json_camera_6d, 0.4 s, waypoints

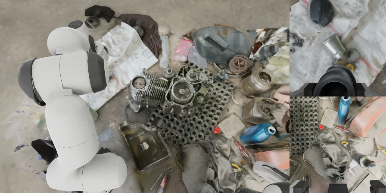R 443 294 605, 1 32 95, 82 54 -19, 77. L -303 -208 1045, 2 40 92, 97 21 -11, 46. Camera 1113, 0 -33 -95
{"right": {"position": [0.443, 0.294, 0.605], "rotation": [0.569, -0.780, 0.259, 0.822, 0.537, -0.190], "gripper": 0.077}, "left": {"position": [-0.303, -0.208, 1.045], "rotation": [0.235, -0.892, 0.387, 0.972, 0.207, -0.113], "gripper": 0.046}}

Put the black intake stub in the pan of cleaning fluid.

{"right": {"position": [0.443, 0.294, 0.605], "rotation": [0.569, -0.780, 0.259, 0.822, 0.537, -0.190], "gripper": 0.077}, "left": {"position": [-0.234, -0.089, 0.977], "rotation": [0.373, -0.848, 0.376, 0.921, 0.292, -0.257], "gripper": 0.036}}
